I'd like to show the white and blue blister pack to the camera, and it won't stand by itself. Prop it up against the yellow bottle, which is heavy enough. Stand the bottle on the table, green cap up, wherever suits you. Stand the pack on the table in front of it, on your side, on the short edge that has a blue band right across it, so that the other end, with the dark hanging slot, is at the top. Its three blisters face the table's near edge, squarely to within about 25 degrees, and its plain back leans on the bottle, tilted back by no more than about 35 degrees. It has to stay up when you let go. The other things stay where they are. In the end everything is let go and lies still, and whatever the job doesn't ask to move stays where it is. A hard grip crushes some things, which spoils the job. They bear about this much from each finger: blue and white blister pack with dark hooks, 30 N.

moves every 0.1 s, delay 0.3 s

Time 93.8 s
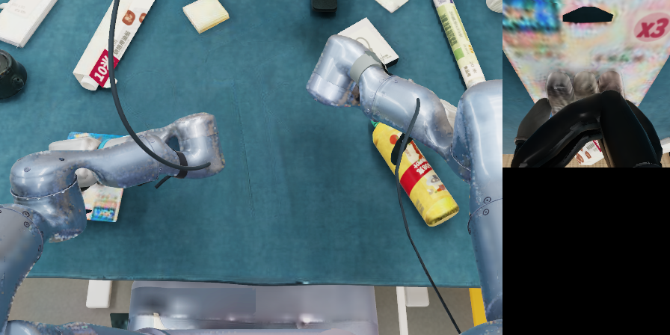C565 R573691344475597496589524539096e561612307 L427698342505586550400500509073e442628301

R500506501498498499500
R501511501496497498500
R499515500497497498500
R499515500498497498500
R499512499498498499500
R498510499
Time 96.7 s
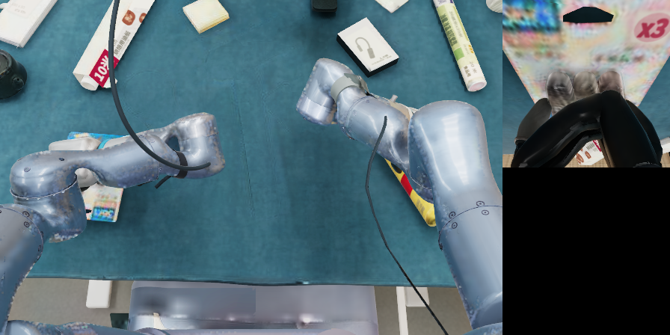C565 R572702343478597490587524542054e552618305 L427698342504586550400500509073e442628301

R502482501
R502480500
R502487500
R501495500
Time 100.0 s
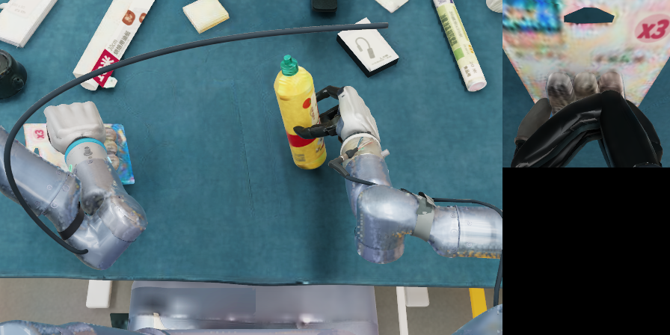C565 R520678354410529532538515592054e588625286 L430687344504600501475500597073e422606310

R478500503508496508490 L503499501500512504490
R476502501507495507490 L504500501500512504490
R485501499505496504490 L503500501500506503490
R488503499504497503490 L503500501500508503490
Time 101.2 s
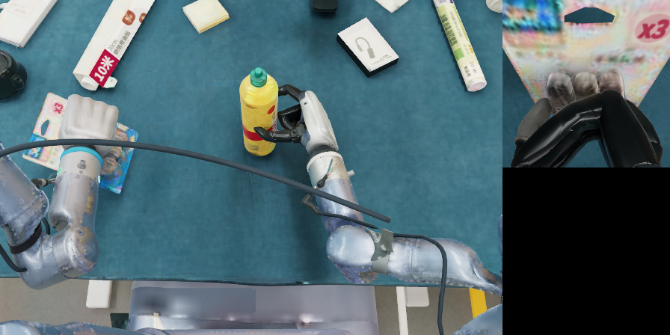C565 R504682357404502527527499596054e579636281 L432686345488599503519499598073e422601312

R496501499
R498501499
R498500499
R498500499
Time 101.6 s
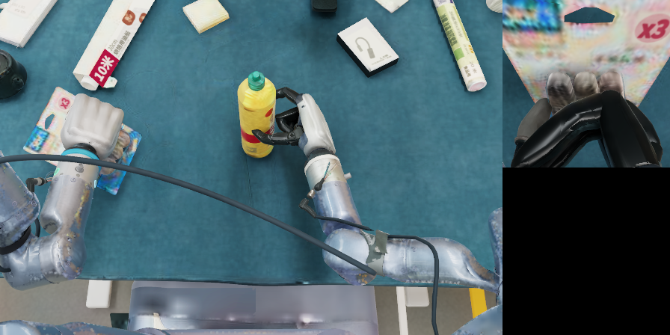C565 R503684357403502526526499597054e578636283 L433685345485599505528500596073e423601312

R498500499
R498500499
R498500499
R498500499
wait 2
R499501499 L508501496503507502490
R499502499 L517501492505514504490
R500502500500499501540 L521501490506517504490
R500501500500499500540 L521499491506518504490
R501501500500500499536 L521499491506518505490
R502501500500500500518 L521499491506517505490
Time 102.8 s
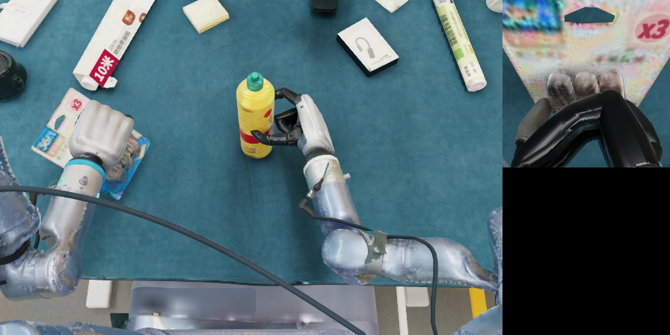C565 R503684357403501526526500597058e578636283 L438686343483598511541497591073e425605311

R502501500500500500509e498495508 L521499491506517504490e498513494
R502502500e497495509 L521499491506518504490e494511493
R516500497 L519501491505515503490
R530497494 L518501492505514502490
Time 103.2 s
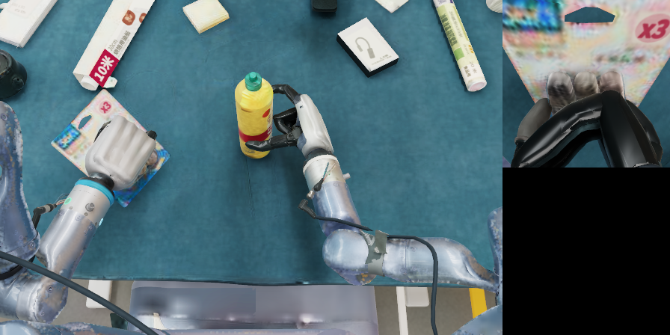C565 R503684357403500525525500597096e578635283 L446686339480595524563494578073e429611310

R532497495500502499500 L514499494504511502490
R531495495500502500500 L513499494504511503490e491502497
R533492495500503500500 L515499495504512503490e489501496
R535493497501503499500 L513500494503511502490
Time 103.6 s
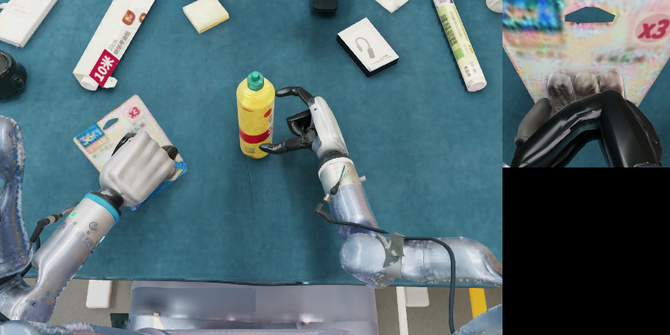C565 R510683355403501525525499597097e583632283 L453686335482592534578492562073e428615308

R534491497501504500500 L514500495504510502490
R535490497500504500500 L517501495504511502490
R536488498500505500500 L519500495504511502490e498500499
R523493500500503500500 L512500497503507502490e493498499
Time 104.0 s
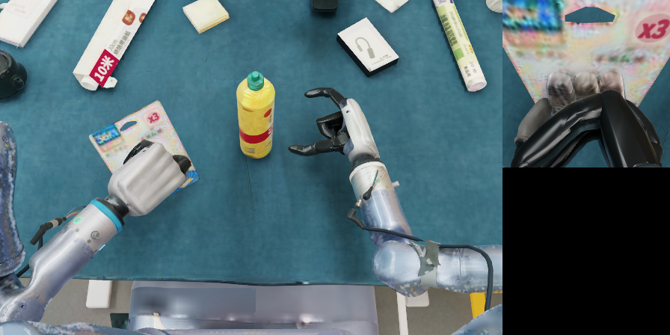C565 R523680353404501529529499596097e592628279 L459686333485590541587493548073e426615307

R523493499500503501500 L515501499502506501490
R529491498500504500500 L522501500503508502490
R537489498500505499500 L529501498503509502490
R523492499500503500500 L518500499502506501490
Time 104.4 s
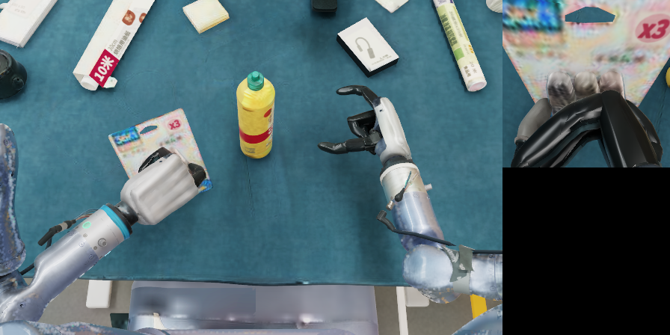C565 R534676352406501534534499594097e599623275 L465686331488587547593494536073e427616307

R509498500 L522501500502506501490e507499502
L531503501503508502490e512499503
L534502500503509501490
L533502500503509502490
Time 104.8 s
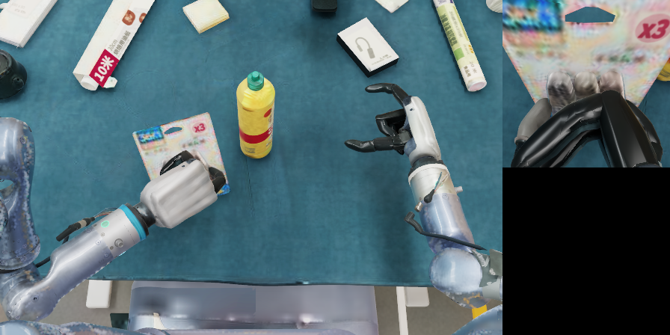C565 R544673351407502538538498593097e603618272 L473687331490586551596495526073e431616308

L535503501504509503490
L532503500504509502490
L527503501503507501490
L522503503502505501490
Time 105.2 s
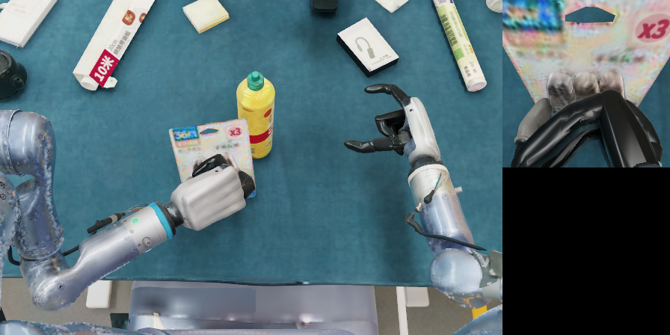C565 R544673351407501538538499593097e603618272 L486688330495583555599497514073e437615310

L519503503501504501490e503498501
L512502502501503501490e498499501
L508502504
L506503507
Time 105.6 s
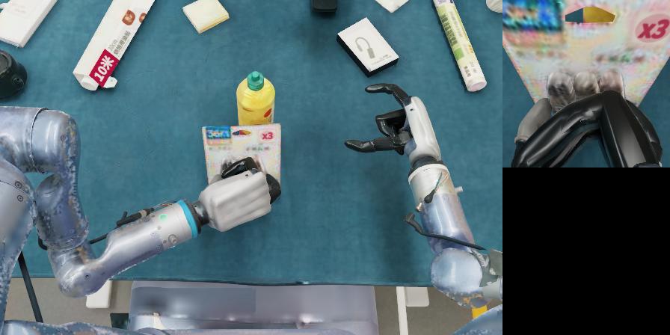C565 R544673351407501538538499593097e603618273 L497690331498581558600499504073e443615310

L507503506501501500490
L505502504
L503502504
L503503505
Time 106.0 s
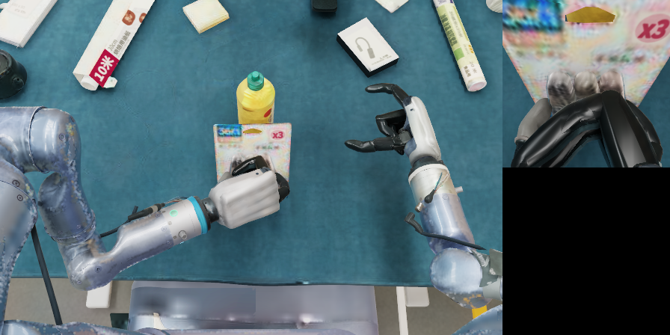C565 R544673351407501538538499593097e603618273 L500691333499581559600500502073e443614310

L504503505
L503503505e494502499
L502502503e493501499
L500500502
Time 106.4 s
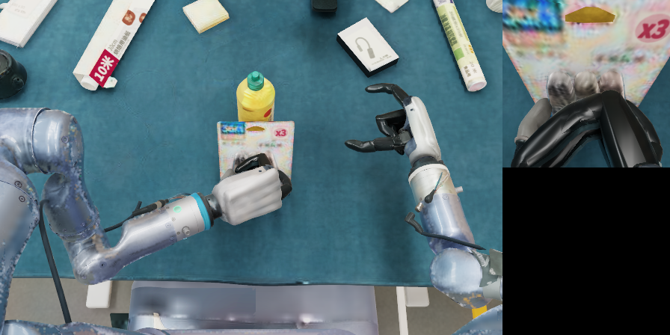C565 R544673351407501538538499593097e603618273 L501692334499580559600500502072e444615310

L501499501
L501499502
hold
hold
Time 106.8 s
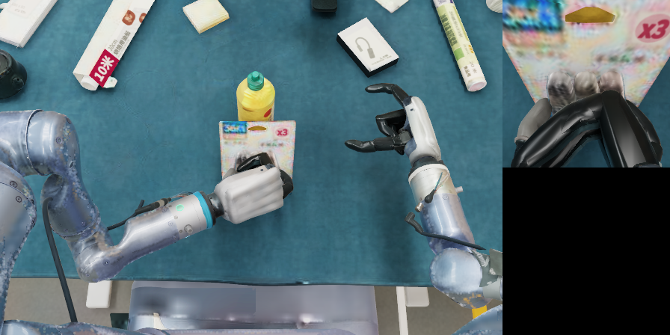C565 R544673351407501538538499593097e603618273 L502693335499581559600500502072e442615310

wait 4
L500500500500500500535
L500500500500500500535
L500500500500500500520
L500500500500500500505
hold
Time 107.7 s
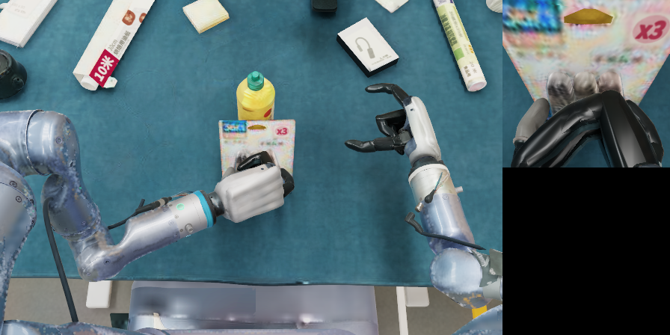C565 R544673351407501538538499593097e603618273 L502693335499580559600500502086e442615310

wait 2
L500494489
L500487479
L495483477
L490481480
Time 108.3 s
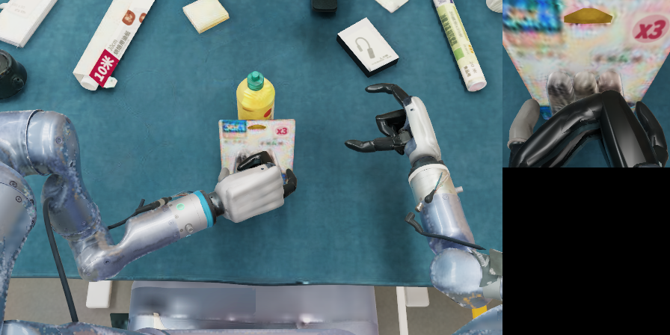C565 R544673351407501538538499593097e603618273 L502692335499580560600500502096e442615310

L483478482
L479476482
L476475484e479489502
L475476484e478490501
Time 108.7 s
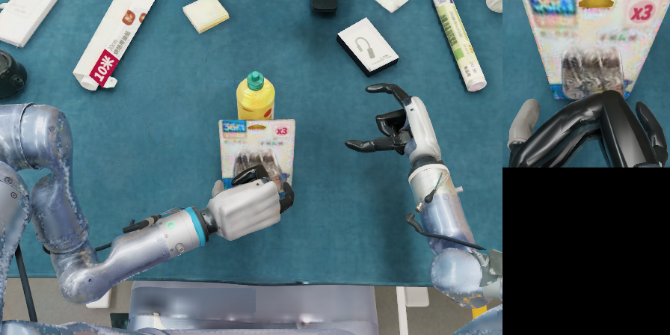C565 R544673351407501538538499593097e603618273 L499685326499580560600500501096e440613311

L484486491
L495496498
hold
hold
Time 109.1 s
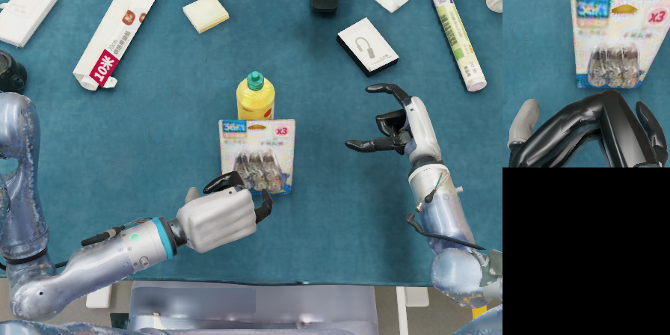C565 R544673351407501538538499593097e603618273 L490676319499580560600500501096e434609312

hold
hold
hold
hold
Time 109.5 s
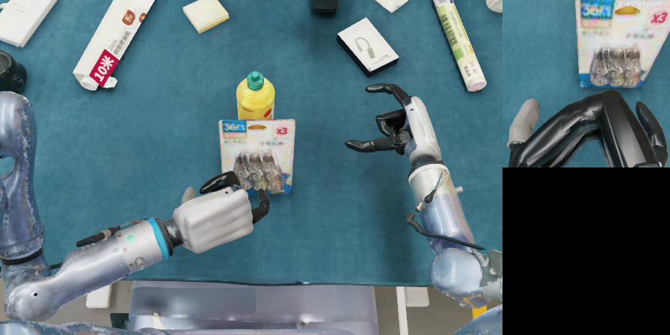C565 R544673351407501538538499593097e603618273 L490675319499580560600500501096e433609312

hold
hold
hold
hold
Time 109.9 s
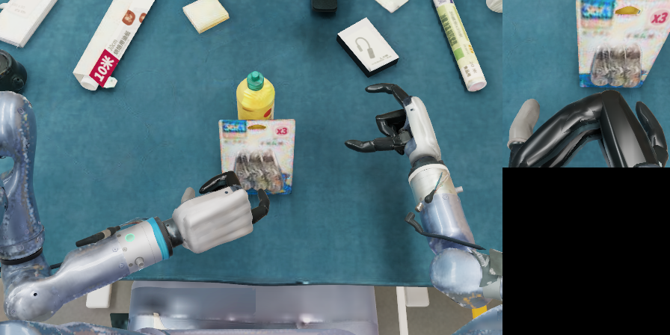C565 R544673351407501538538499593097e603618273 L489675319499580560600500502096e433609312

hold
hold
hold
hold
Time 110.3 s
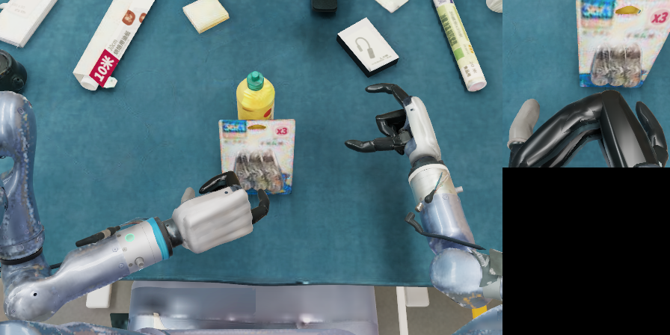C565 R544673351407501538538499593097e603618273 L489675319499580560600500502096e433609312

done
